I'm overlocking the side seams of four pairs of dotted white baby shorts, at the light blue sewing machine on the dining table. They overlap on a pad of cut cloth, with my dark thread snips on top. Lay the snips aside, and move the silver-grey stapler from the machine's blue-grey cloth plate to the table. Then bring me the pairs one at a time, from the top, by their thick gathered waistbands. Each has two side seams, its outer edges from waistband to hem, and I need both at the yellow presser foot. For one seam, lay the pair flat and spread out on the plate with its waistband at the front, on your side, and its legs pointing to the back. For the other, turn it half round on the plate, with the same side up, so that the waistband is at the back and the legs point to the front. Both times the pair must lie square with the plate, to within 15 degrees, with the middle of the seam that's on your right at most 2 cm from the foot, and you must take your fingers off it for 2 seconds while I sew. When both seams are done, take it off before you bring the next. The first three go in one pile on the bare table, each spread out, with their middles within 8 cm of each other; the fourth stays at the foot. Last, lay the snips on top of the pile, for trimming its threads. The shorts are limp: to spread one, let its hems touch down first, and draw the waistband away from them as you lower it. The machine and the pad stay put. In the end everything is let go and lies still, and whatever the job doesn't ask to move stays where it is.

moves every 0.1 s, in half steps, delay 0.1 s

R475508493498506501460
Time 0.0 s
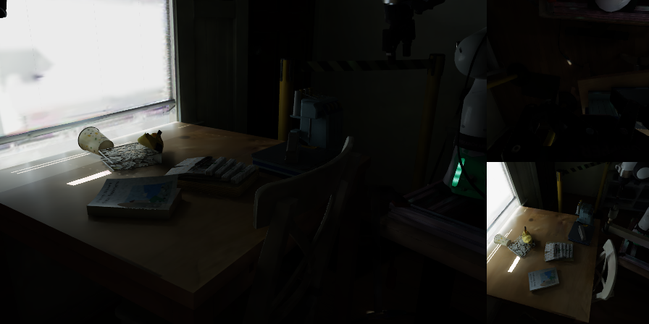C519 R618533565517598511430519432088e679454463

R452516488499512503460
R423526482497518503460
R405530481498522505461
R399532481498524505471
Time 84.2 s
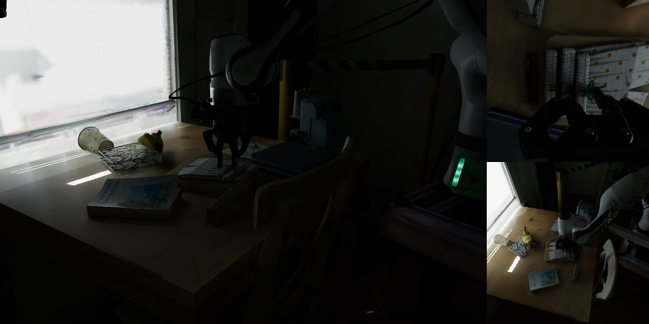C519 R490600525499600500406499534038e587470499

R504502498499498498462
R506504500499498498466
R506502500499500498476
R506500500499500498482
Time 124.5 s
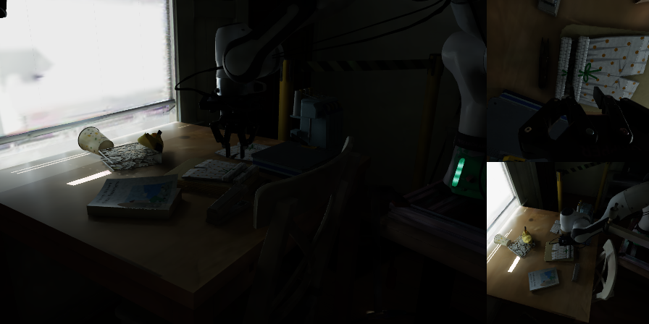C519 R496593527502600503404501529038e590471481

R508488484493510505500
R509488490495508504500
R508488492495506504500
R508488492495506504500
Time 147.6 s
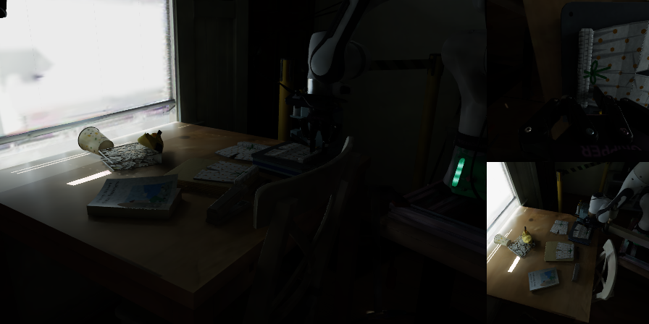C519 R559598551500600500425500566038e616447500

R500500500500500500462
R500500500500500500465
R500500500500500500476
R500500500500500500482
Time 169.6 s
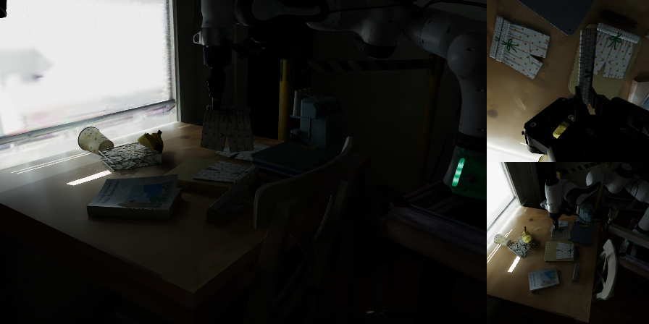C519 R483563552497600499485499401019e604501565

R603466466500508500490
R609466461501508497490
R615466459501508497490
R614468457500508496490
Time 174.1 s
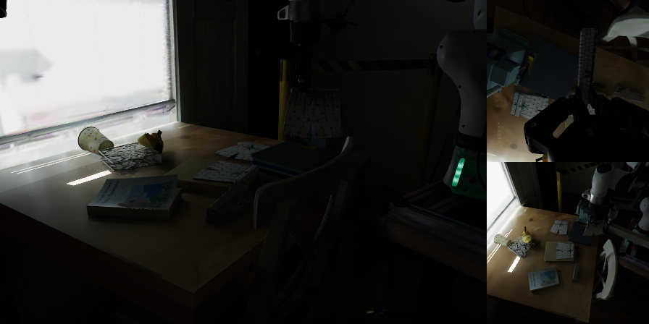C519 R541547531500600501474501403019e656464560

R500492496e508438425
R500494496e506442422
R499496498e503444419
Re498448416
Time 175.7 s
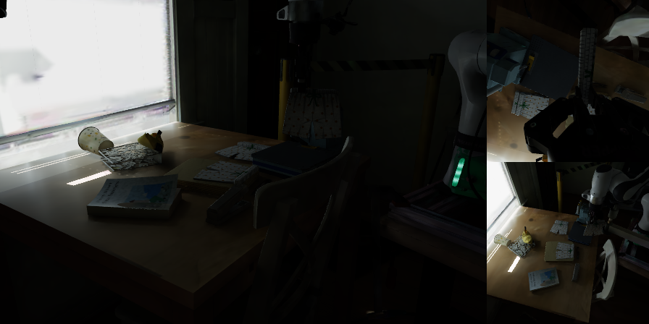C519 R541547531500600501475501403019e652439512

R500492494
R502492495
R503494497
R503494497
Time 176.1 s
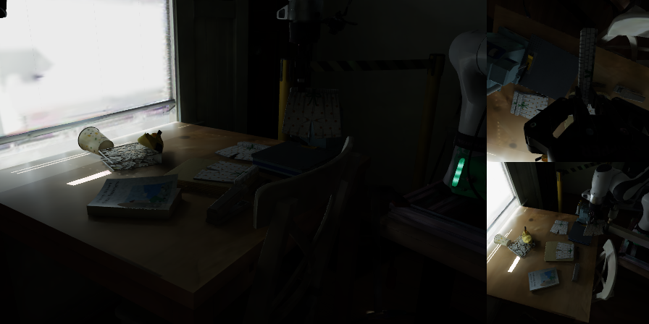C519 R541547530500600501475501403019e652439512

R504496498
R504498498
R504500498
R504502498
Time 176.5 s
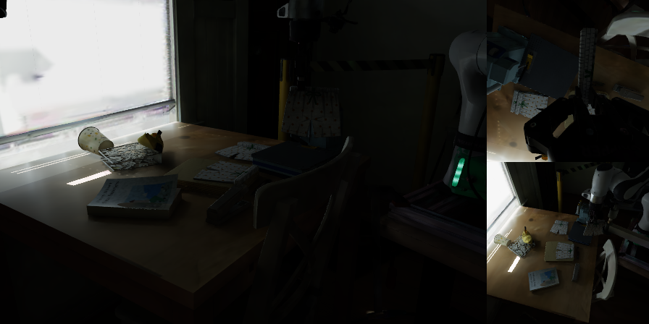C519 R541546530499600500475500403019e653439512

R504502498
R504502498
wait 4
R479508513499504498490
R460518528499508498490
R434528545499512498490
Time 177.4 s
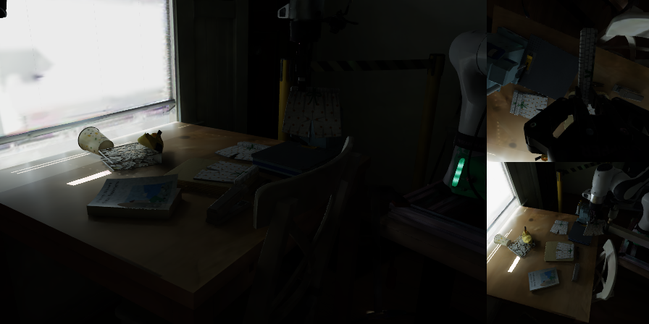C519 R541546530499600500474499403019e652439512

R414536558502514499490
R400542566504514498490
R414538553505512496490
R410540555505512496490
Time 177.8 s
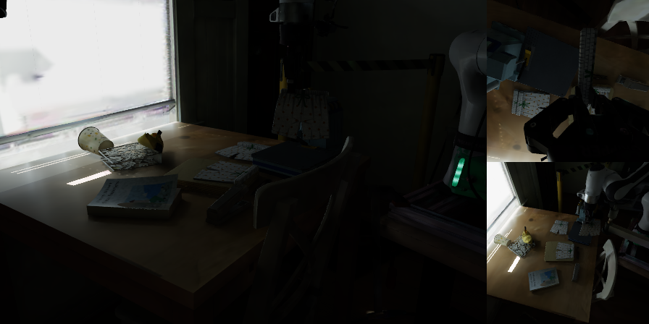C519 R533549535499600497467497405019e643440511

R406540556506512498490
R399540564506512498490
R415536557506510498490
R412538558506510498490
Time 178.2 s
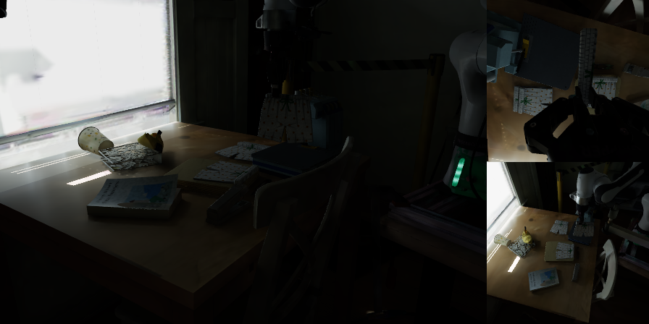C519 R524553541499600497462497408019e630442509

R410540559506512498490
R402542562506512498490
R416536554506510498490
R416540554505510496490
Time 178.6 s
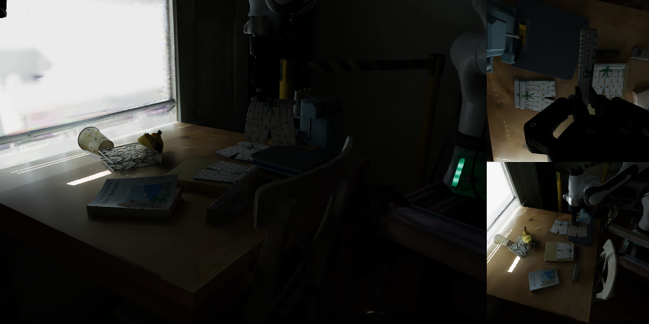C519 R514557548498600498456497410019e618446508

R414542553505510496490
R406542556504512494490
R422538546504510494490
R419542545501508493490
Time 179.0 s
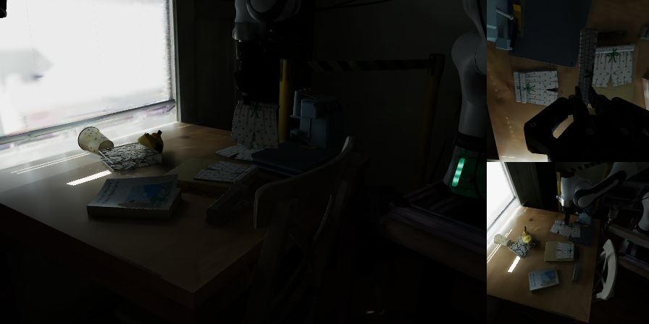C519 R504561555498600499450498413019e607452508

R416546544501508493490
R410550548502510495490
R424544540502508495490
R424550540502506495490
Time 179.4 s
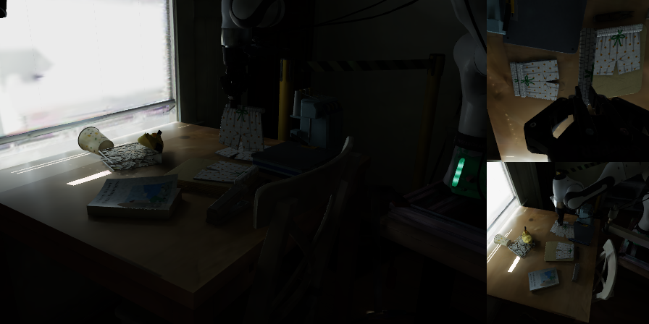C519 R494565561498600499447498416019e597460510

R421554539501506493490
R414558542502506495490
R426552535502506495490
R444558547502506495490
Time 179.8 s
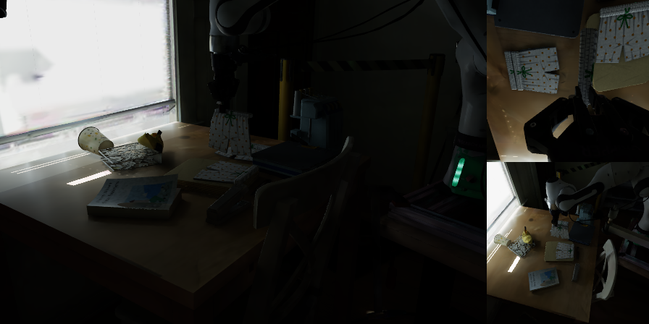C519 R485570567498600499445498417019e589469513

R460562560502504495490
R472552553500504496490
R496548558
R516542560
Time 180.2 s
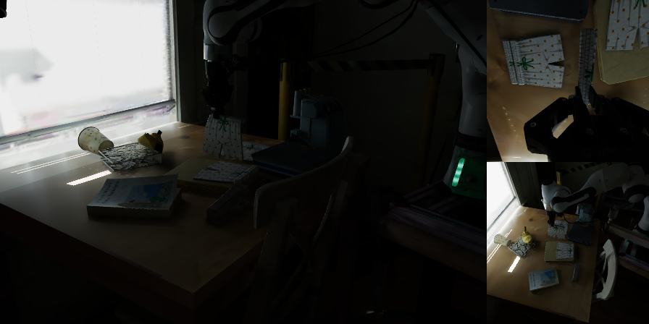C519 R482576576499600500442499418019e584478518

R521536550
R529540553
R531546554
R528548547
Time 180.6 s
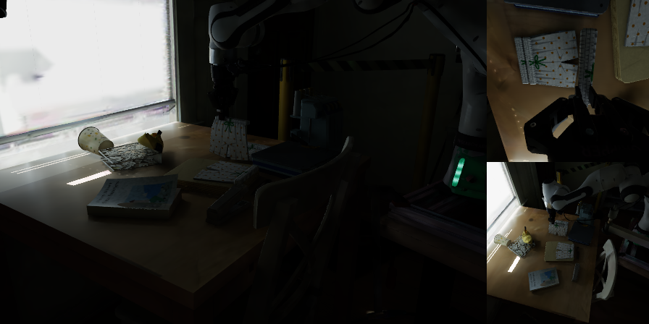C519 R486579585500600499442499419019e583480522

R528564547
R527576545
R527586545
R527594545
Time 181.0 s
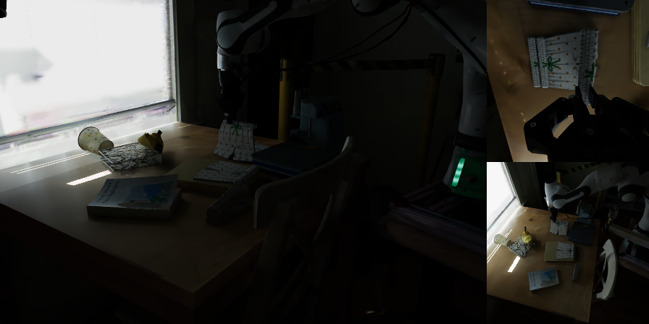C519 R492585593500600499442499419019e584482526

R524590542
R520582537
R510564524
R505554517
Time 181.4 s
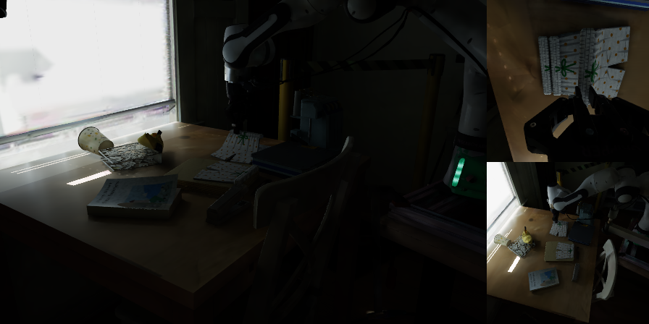C519 R497596600501600499442499419019e583486530

R501548513
R500546511
R500544511
R500542511
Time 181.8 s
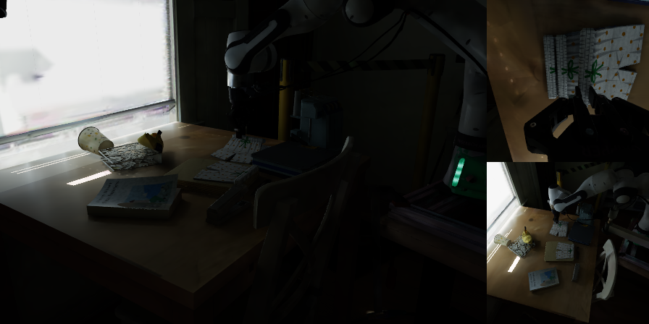C519 R499600603500600499442499419019e583488531

R497536508
R496534506
R496534506
R497534508
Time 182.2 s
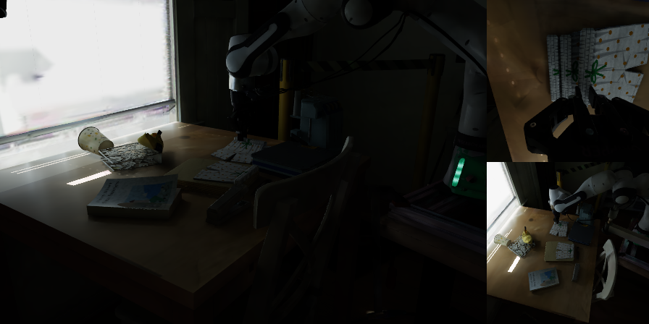C519 R501603604500600498442499419019e583489532

R498534510
R494532507
R493528503
R489524500
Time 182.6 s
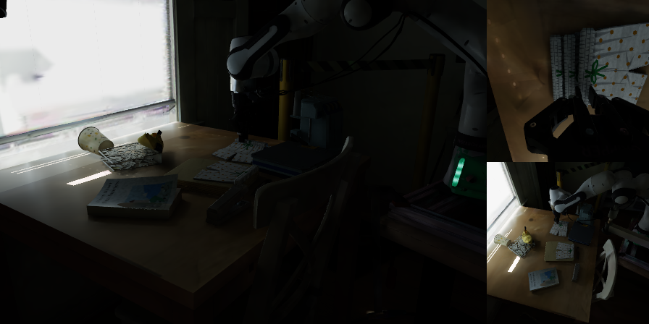C519 R502604605501600498442499419019e583490533

R489522500
R489522500
R489522500
R489520500
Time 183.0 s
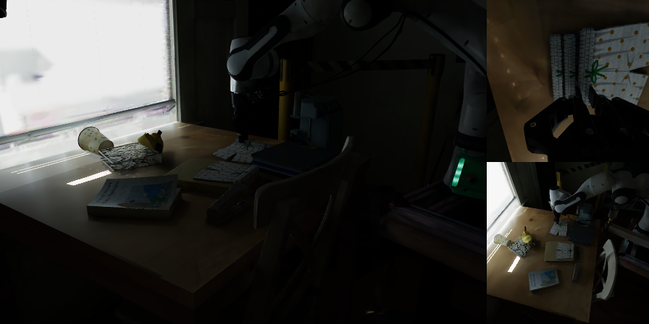C519 R501605605500600499442499419019e582490533

R492514501
R494506502
R496500502
R499496503
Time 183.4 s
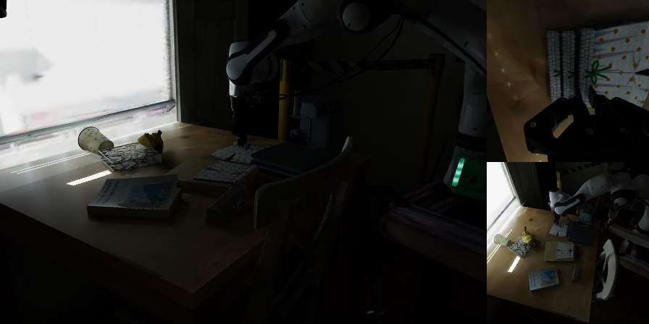C519 R500608605500600499443500418019e582492533

R501496502
hold
hold
hold
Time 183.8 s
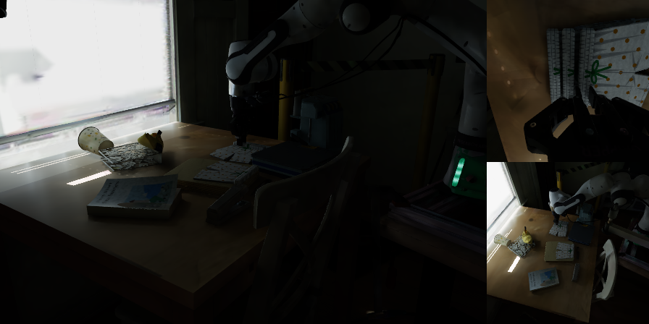C519 R500607606500600500443500418019e582492533

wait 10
R501498497499500498520
R501498497499500498520
R501498497499500498519
R501496497499500498511
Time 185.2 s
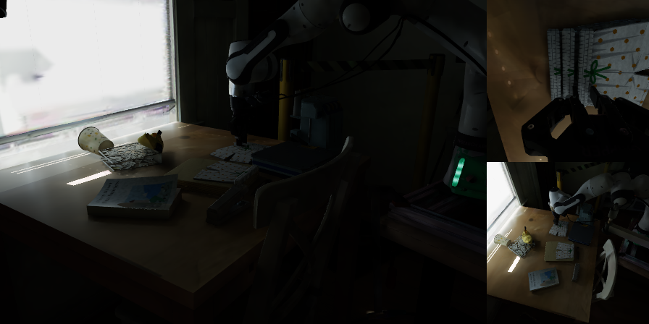C519 R500607606500600500443500418032e582492533

R501472491499504498500
R500448485500506500500
R500436459500520500500
R501432430500532500500
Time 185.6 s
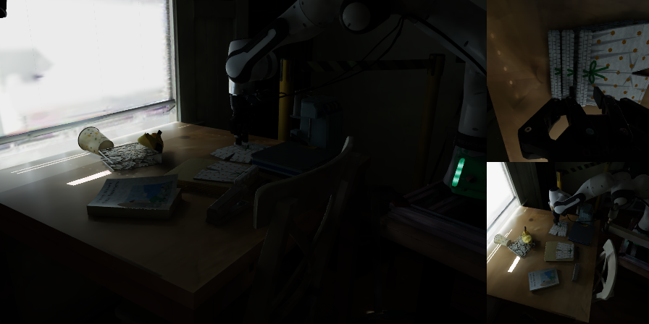C519 R500605606500600500442500419038e582491533

R506450430499530498500
R510460416499534498500
R515468411499540498500
R517472421500538500500
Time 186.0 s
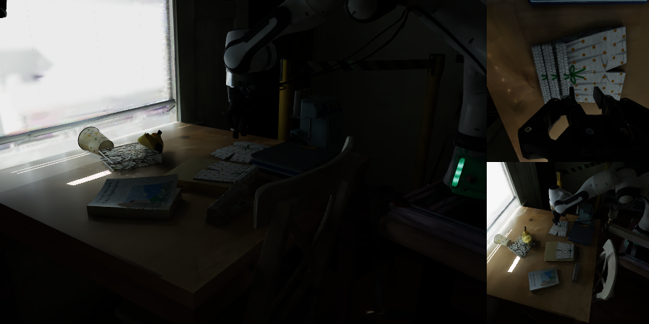C519 R498598597501600500431500428038e583484527

R516472413501540502500
R514472410501544502500
R513476421503540503500
R510478416503542503500
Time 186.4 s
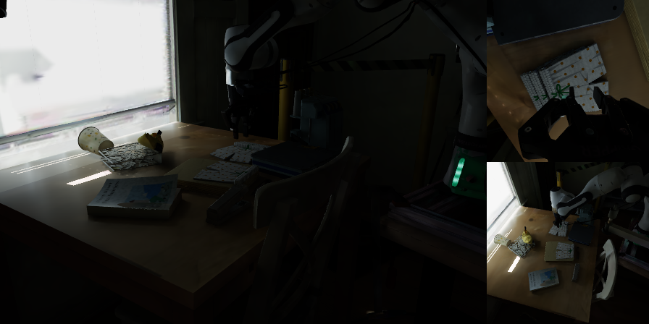C519 R499595584502600498419501442038e584478519

R509482412504544505500
R509484423504538505500
R509488418504540505500
R510490414502544506500
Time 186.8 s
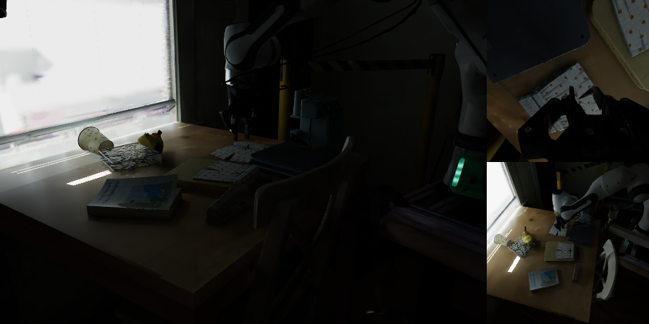C519 R500593572503600499409502458038e586473512

R508490425502540506500
R507492419502540506500
R508492414504544505500
R507492423504540505500
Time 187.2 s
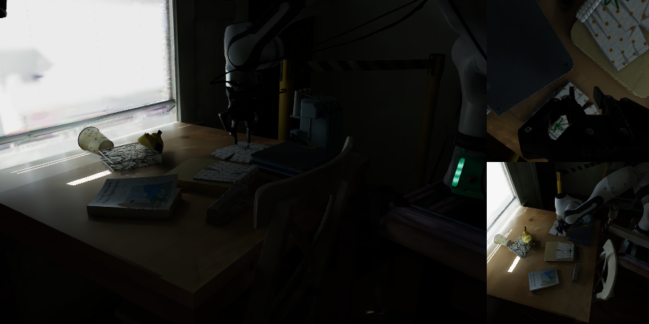C519 R500593560502600499403502476038e588470505

R507492417503540503500
R505492413502542506500
R503492425502538506500
R504494420502540506500
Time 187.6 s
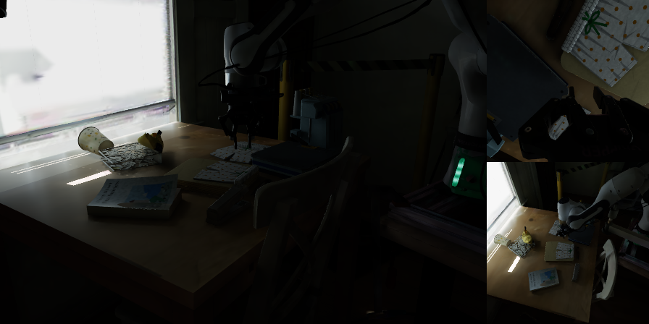C519 R501593548503600499400503494038e589467499

R504496416502544506500
R504496427502540506500
R505496429502538506500
R504496436502534506500
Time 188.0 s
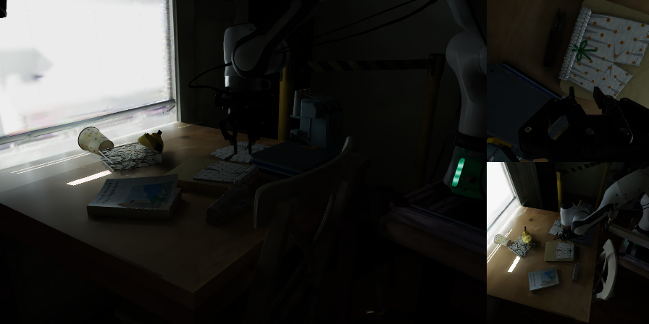C519 R501594536503600499401503513038e591466493

R502494443502532506500
R502494452502528506500
R502494462502522506500
R501494471502518506500
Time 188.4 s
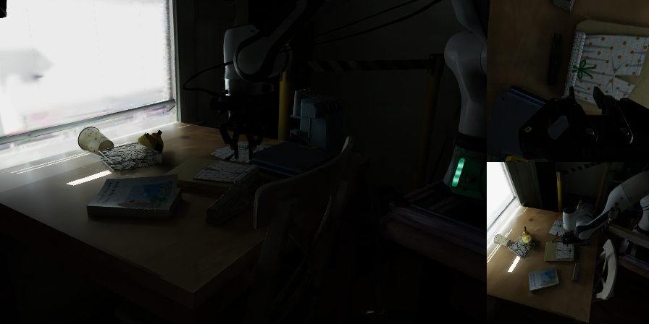C519 R502595527503600499404503526038e593465489

R501492476502516506500
R499492477502516506500
R497492477500514506500
R497492477500514506500
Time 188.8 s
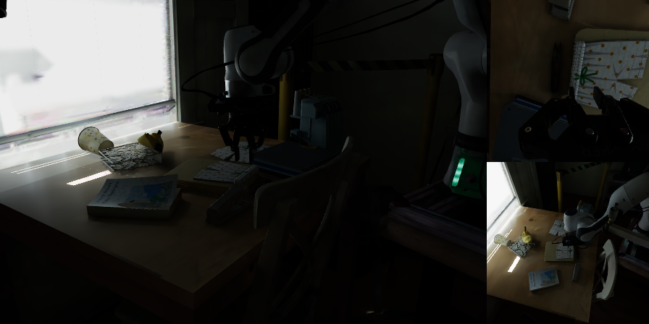C519 R502595524503600500406503533038e593465487

R497492477500514506500
R499492481500512506500
R498492486502508506500
R499492492502506506500
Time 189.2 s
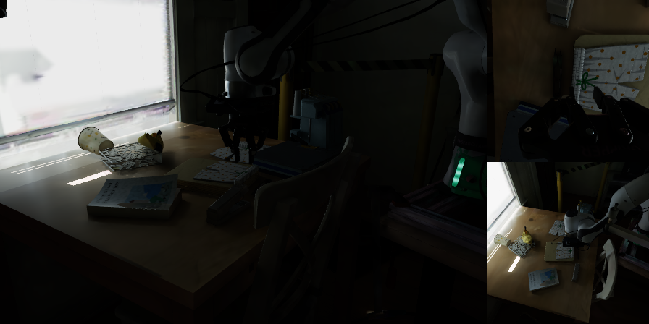C519 R502595521503600499407503537038e594465486

R498492494502504506500
R497492497500504506500
R497492499500504506500
R498492496
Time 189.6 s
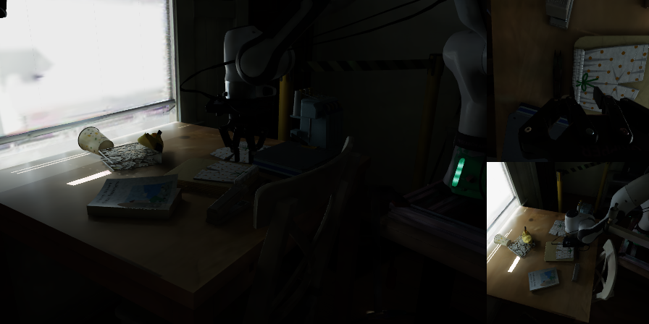C519 R502595521502600500407502538038e594465486

R500494496
R500496494
R500498496
hold
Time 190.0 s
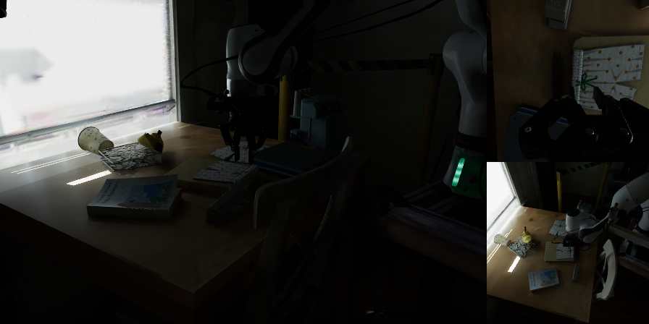C519 R502594520500600500408500539038e595464486

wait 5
R499502503
R499502503
R499502503
R499502503
R499502503
R499502503
hold
hold
hold
Re500492526
Re503486555
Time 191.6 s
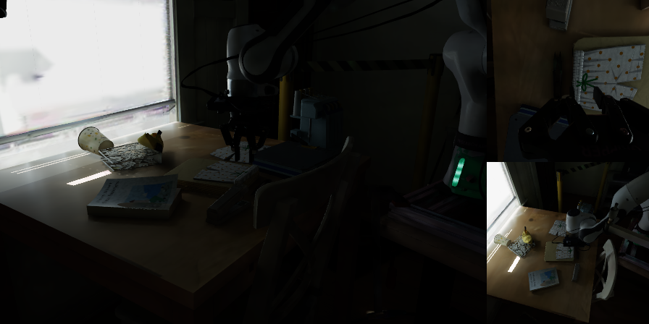C519 R502594520500600499408500539038e595463487

Re508478581
R499490503e512476597
R499484503
R501486502
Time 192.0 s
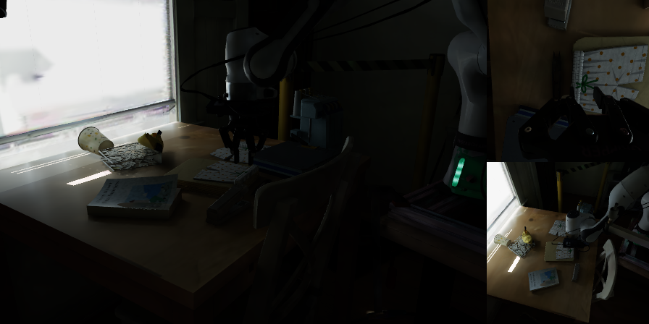C519 R502595520501600500408501539038e595462496

R505496496
R509508490
R509514490
R506512498
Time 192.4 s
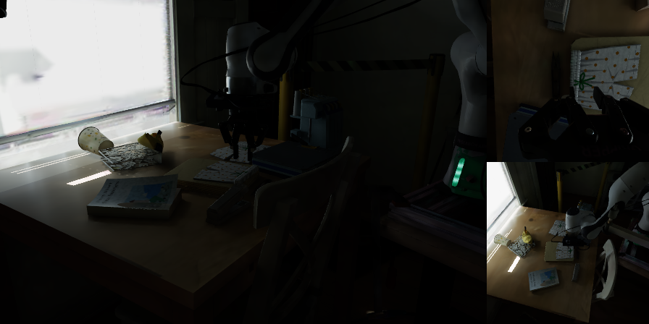C519 R502593520500600499408501539038e597460500

R500506506
R498502510
R497502508
R495500504
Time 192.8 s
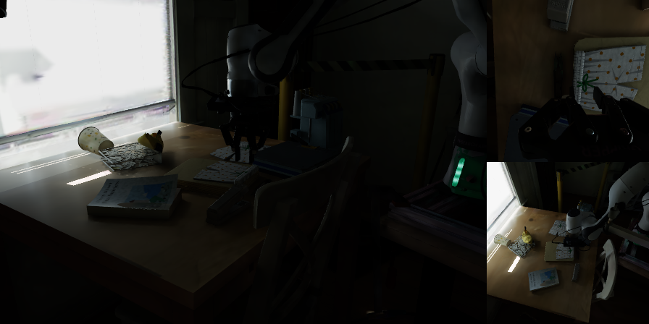C519 R502594520501600499408501539038e597460500

R496502500
R497502497
R497502497
hold
hold
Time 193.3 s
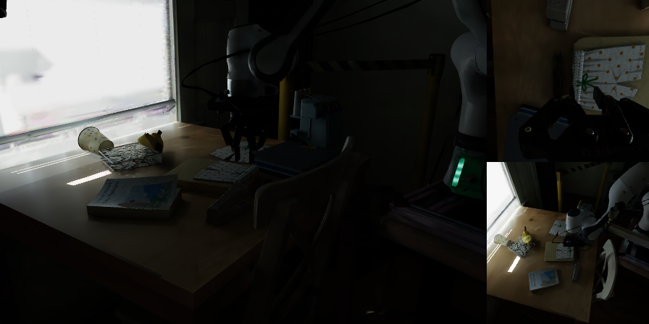C519 R502594520500600499408501539038e596460500

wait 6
R501516497502502499500
R507528495502504499500
R507528495
R508532492
R509530490500506500500
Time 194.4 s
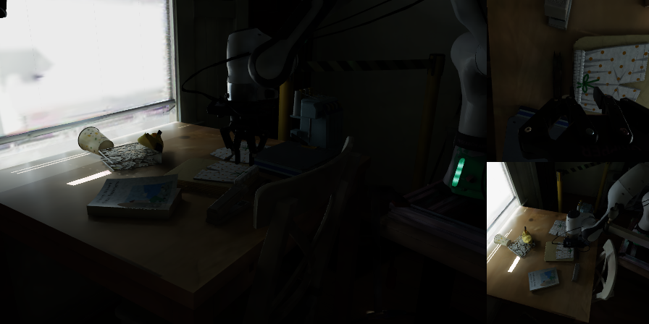C519 R502597520501600500408501540038e595461500

R508526488498506501500
R508522488498506501500
R509518490498506501500
R509516490498506501500
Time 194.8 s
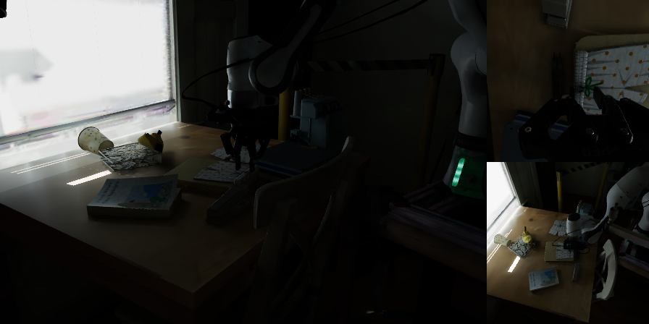C519 R503601520501600501408500540038e593463500

R507516491
R507518491
R507514491
R507510491
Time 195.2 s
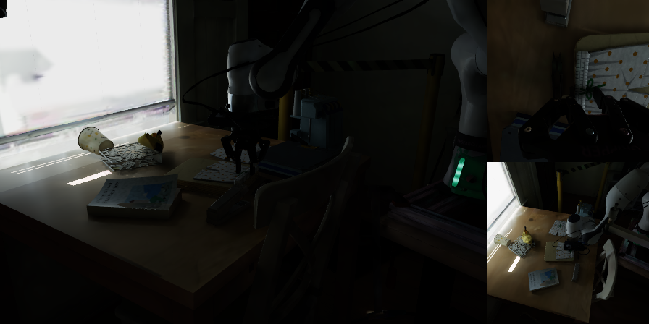C519 R503603520501600501409500541038e592464500

R507504491
R507504491
R507504491
R508504492
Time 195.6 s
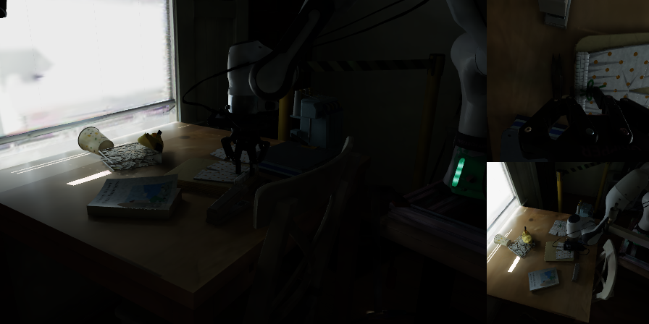C519 R503604519500600501409500542038e592464499

R508502492
R508502492
R508502494
R508502494498500501462
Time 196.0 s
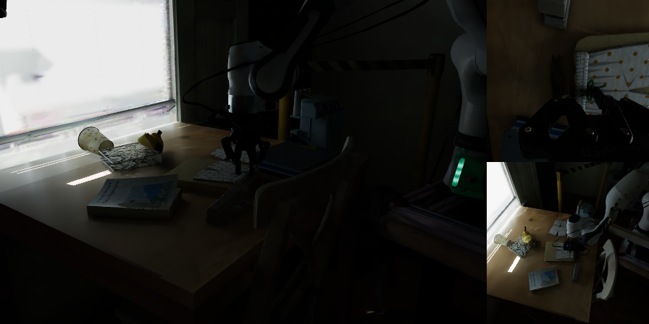C519 R503604519500600500409500542038e592464499

R508502494500500500462
R510504494499500498466
R511506495499500498476
R512506497499500498481
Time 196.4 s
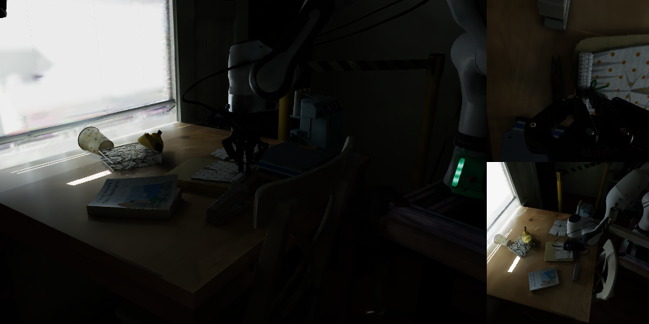C519 R502603519499600500410499543019e592464499

R510506498499500498481
R510506498499500498481
R510506498
R510506498
R510506498
R510506498
R510506498
R510506498
R510506498
R510506498
R510506498
R510506498
R510506498
R510506498
R504480500
R497454503
R479414513499502498490
